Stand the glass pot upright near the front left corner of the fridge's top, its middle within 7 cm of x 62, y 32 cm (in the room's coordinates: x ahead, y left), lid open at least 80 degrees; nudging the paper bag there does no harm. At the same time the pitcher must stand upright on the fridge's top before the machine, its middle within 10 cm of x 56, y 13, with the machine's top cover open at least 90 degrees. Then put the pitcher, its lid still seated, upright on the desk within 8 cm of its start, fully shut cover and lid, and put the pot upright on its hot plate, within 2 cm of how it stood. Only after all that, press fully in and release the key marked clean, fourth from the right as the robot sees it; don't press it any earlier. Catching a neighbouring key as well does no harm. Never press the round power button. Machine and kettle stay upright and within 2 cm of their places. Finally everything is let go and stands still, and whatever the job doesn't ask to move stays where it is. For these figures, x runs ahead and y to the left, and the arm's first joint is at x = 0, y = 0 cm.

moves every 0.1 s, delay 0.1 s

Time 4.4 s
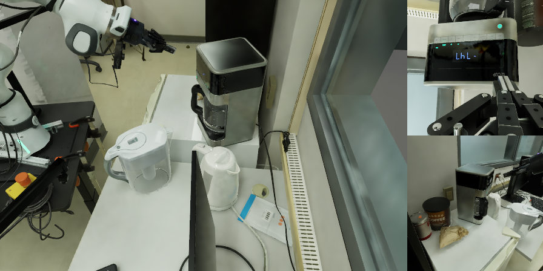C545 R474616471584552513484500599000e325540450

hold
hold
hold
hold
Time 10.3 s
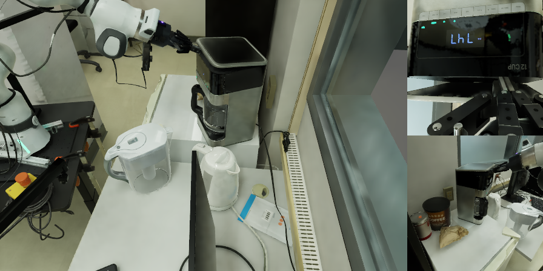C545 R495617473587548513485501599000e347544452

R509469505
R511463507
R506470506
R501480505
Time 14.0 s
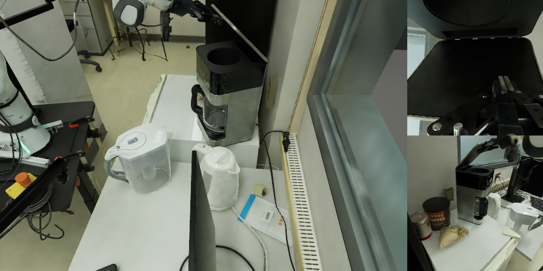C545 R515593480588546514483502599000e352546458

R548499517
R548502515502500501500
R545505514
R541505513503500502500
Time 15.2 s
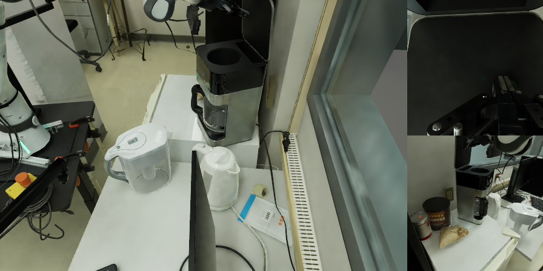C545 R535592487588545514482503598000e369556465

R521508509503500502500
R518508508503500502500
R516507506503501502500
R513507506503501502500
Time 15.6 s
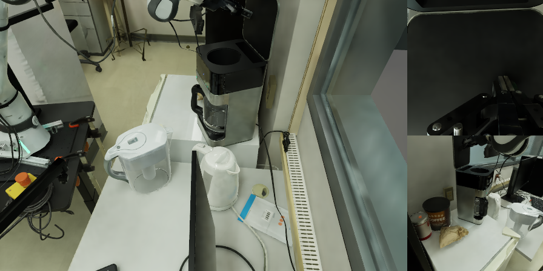C545 R537592488588545515482504598000e371558465

R511507505503501502500
R510507504503500502500
R510507504503500502500
R509505503503500502500e508508505
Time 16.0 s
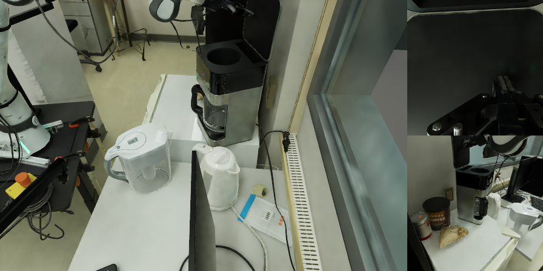C545 R538593488588546515482503598000e372559466

R507503503
R504500503
R501499502
hold
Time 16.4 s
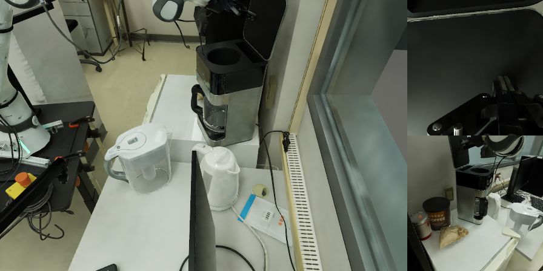C545 R541594489587547516483499598000e374561466

R498499499
R498499499
R498500499
R498500499
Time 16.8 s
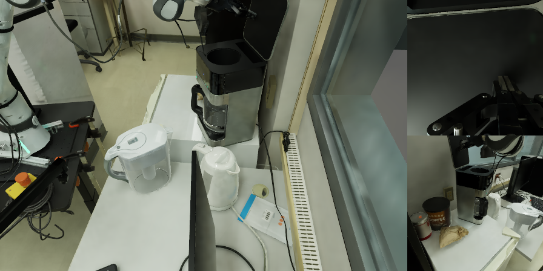C545 R541594489587547516482500598000e374561467

R498501499
R498501499
R498501499
R498501499
R484503493498498503535
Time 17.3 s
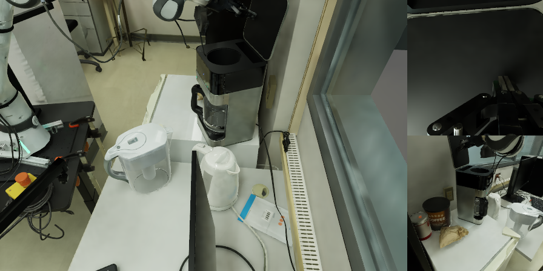C545 R541594489587547516482500598000e374561467

R471505487497496507535
R457506482496494510533
R461503484497495508523
R454503485497494508514
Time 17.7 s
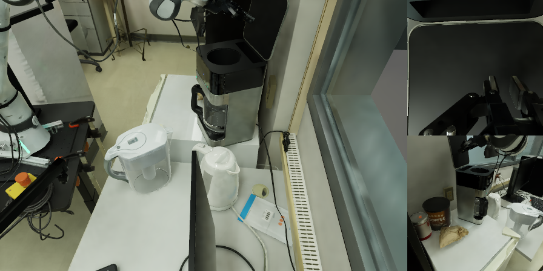C545 R537595486584552516479503598027e371558465

R450506487497492509505
R445510486497491510500
R442510484497491510500
R440510483497490509500
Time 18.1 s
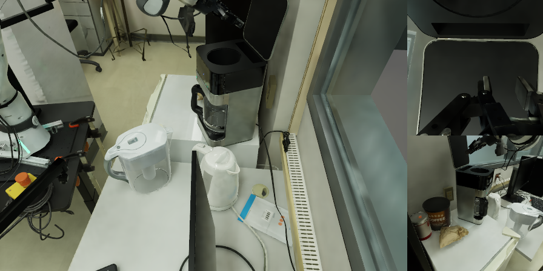C545 R525597480577560520472505596036e361551459

R439510483496490509500
R439512483497489508500
R440513483497489508500
R441514484497489507500
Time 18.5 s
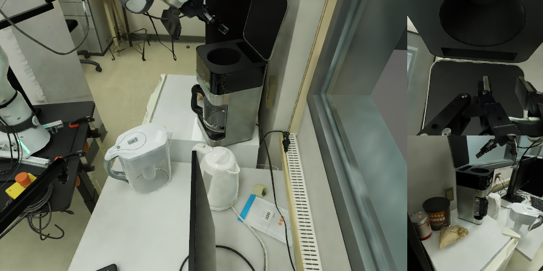C545 R513600475571566525463505593036e352546455

R443517484498489507500
R444519484498488506500
R445521483499487506500
R449526483499486505500
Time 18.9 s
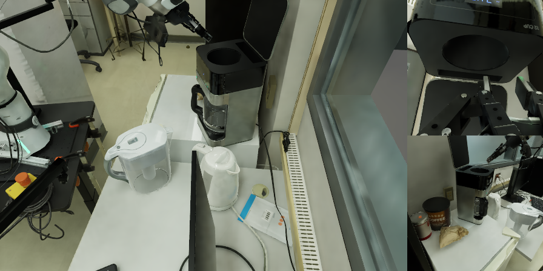C545 R499604470562572531452504588036e343543450

R452530483499486505500
R456533484500486505500
R465539488500486504500
R473543491500485503500
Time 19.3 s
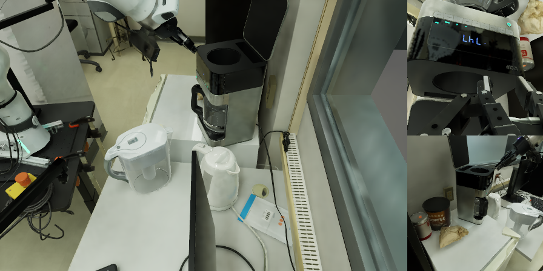C545 R487613466553575540439500579036e338541448

R480547493500485503500
R488550495499486502500
R496553496499487502500
R500554498499488502500
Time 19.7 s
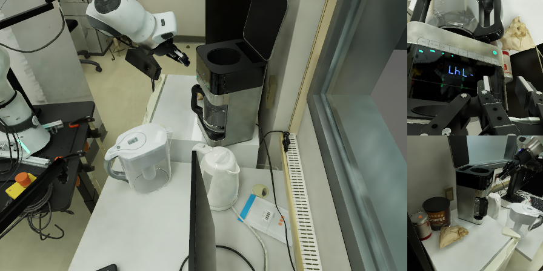C545 R481627466543575550426498567036e341542447

R503555498499488502500
R506554498499488501500
R509552498499489501500
R511552498500489500500
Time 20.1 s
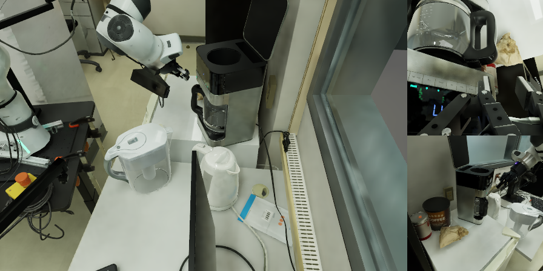C545 R480642467535576555417497556036e350545449

R512552499500489500500
R512549499501490499500
R511538498500493500500
R511532499500494500500
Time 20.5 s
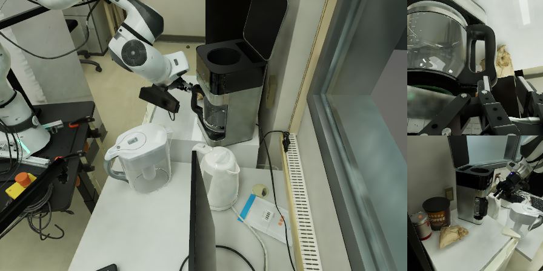C545 R481654468530575560412497547036e358548451

R510527500501495500500
R509524500501496499500
R507523499501497499500
R506521498501497500500
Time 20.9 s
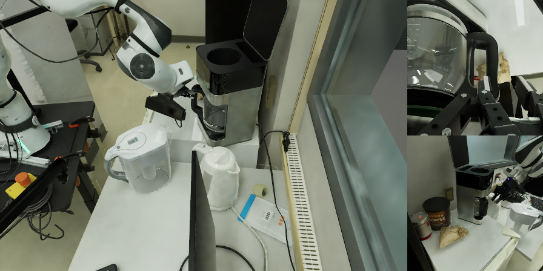C545 R482662469527574562409498542036e365552451

R505518498
R506516498500498501500
R505515498
R505515498500498500500
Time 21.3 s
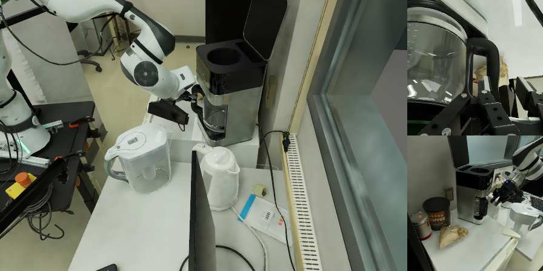C545 R483666469525573563408498539036e368554452

R505514498
R504512497
R504509497
R503507497
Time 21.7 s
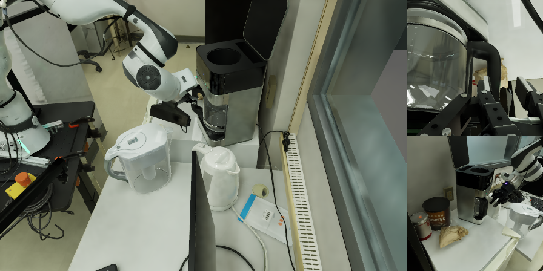C545 R483668470525573564407499537036e370555452

R503505497
R502505496
R502505496
R502505496
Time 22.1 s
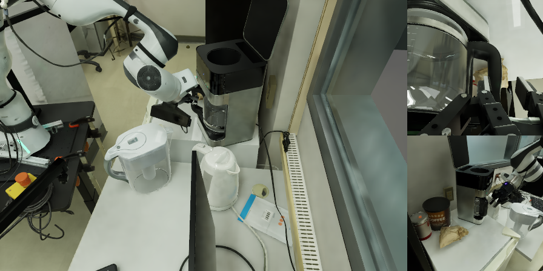C545 R484669470525573564407499537036e370556451

R502504497
R501503499
hold
hold
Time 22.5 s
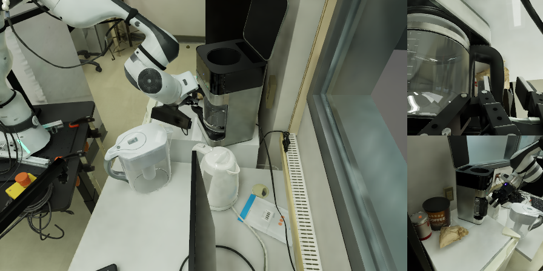C545 R484670469525573564407499538036e371556451

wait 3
R503505506500499501500
R507511512501498501500
R509514517
R510516519502499501500
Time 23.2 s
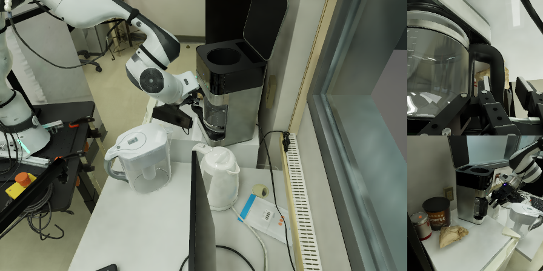C545 R485671471524573565407498536036e372557451

R509512514
R509509513
R509506512503501499500
R508505512503502499500
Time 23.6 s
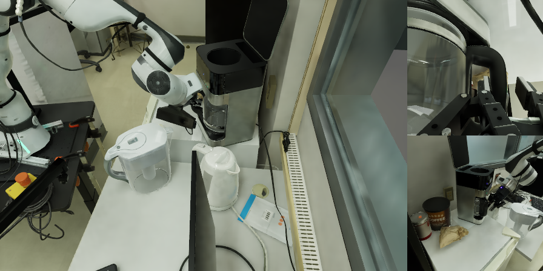C545 R486675476522572566406497535036e376560452

R507504509502502499500
R506504508
R505504508502501498500
R505504510
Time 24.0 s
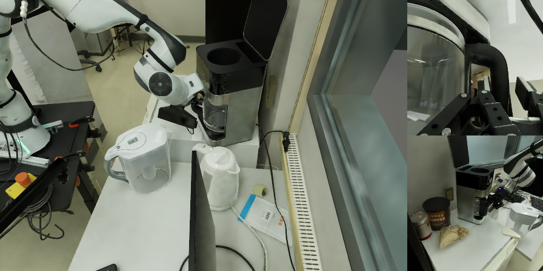C545 R487676478522571567406496535036e377561453

R505505510
R505505509
R505504505
R505502503
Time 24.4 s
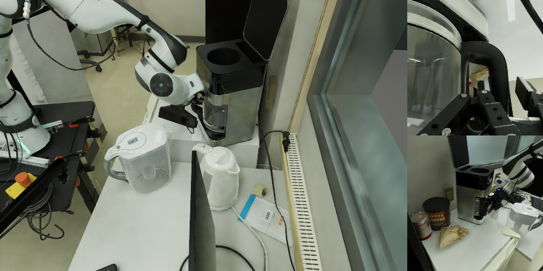C545 R487677481521570568406495535036e377562453

R505502501
R504501501
R503501501
R501502501
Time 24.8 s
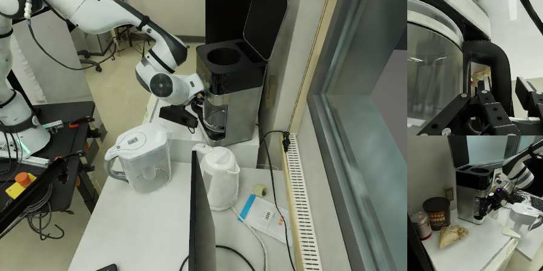C545 R488677481523570568407496536036e378562453

hold
hold
hold
hold
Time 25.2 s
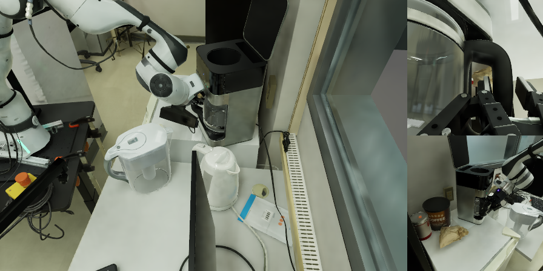C545 R488677481523570568407497535036e378562454

R499500499500500500464
R499500499500500500464
R499500499500500500467
R499500499500500500477
